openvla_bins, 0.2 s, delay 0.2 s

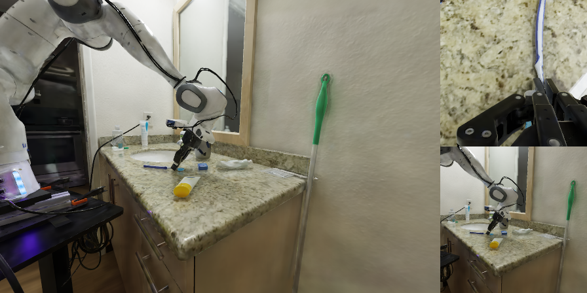R -185 82 669, -55 81 19, 12 -15 98, 5. Camera 201, 3 -99 -15

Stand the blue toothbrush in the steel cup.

120 92 145 131 123 102 1
